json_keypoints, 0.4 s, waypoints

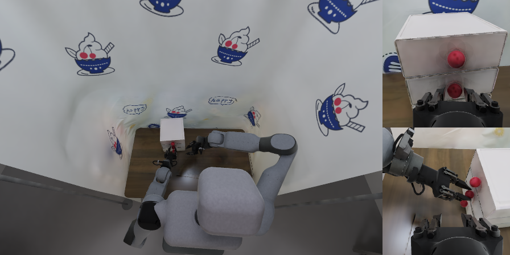R 407 100 225, 0 57 -82, 100 7 5, 41. L 467 213 121, 88 -6 -47, -7 -100 1, 39. Camera -10 60 1362, 47 2 -88, 6 -100 2
{"right": {"points": [406.8, 31.4, 323.2, 376.7, 98.3, 223.5, 437.6, 102.4, 226.6]}, "left": {"points": [361.6, 220.8, 177.6, 465.1, 183.8, 121.2, 469.2, 242.4, 120.9]}}

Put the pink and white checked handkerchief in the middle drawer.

{"right": {"points": [406.9, 31.4, 323.2, 376.1, 98.3, 223.5, 438.2, 102.4, 226.5]}, "left": {"points": [345.4, 220.3, 186.2, 448.9, 182.0, 129.9, 453.2, 242.8, 129.6]}}
